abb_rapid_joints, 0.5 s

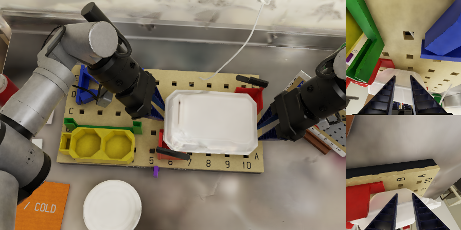R joints -62 -55 49 -56 -108 89 9, 397 -218 76, -22 44 -87, -98 -7 21, 29. L joints -71 30 -44 -45 96 85 -21, 435 27 74, -21 -52 -83, 98 -8 -20, 30. Camera 149 13 857, 34 -2 -94, 5 -100 3
T_ROB_R: MoveAbsJ [-62.5,-54.6,49.4,-56.0,-107.7,88.6,8.7], vmax, fine, tool0;
T_ROB_R: g_MoveTo 29.4;
T_ROB_L: MoveAbsJ [-70.5,30.0,-43.7,-45.4,96.2,85.0,-21.1], vmax, fine, tool0;
T_ROB_L: g_MoveTo 30.3;

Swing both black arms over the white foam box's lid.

T_ROB_R: MoveAbsJ [-71.7,-58.2,49.1,-61.6,-103.7,91.0,15.0], vmax, fine, tool0;
T_ROB_R: g_MoveTo 0.0;
T_ROB_L: MoveAbsJ [-72.2,40.2,-44.2,-73.2,94.3,89.1,-39.2], vmax, fine, tool0;
T_ROB_L: g_MoveTo 0.0;
